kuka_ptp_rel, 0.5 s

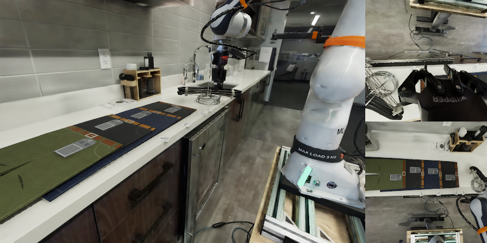R joints -4 -9 -21 -133 1 119 -29, 414 -186 353, -9 12 -99, -4 99 12, 58. Camera 80 649 523, 50 -78 -37, -83 -55 3

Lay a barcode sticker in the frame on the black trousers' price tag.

PTP_REL {A1 -1.74, A2 5.86, A3 -2.24, A4 3.62, A5 0.96, A6 5.55, A7 -4.42}
GRIP(57.9)
